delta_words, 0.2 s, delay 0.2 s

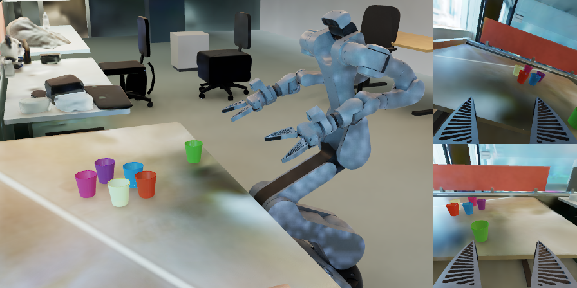R 55 651 2177, -88 38 -27, -30 -2 95, 119. L 215 630 1673, -89 35 -29, -40 -30 87, 119. Base. Camera 813, 0 34 94, 100 0 0

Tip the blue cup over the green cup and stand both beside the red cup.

R right 0 close 1 L right 0 B519494500
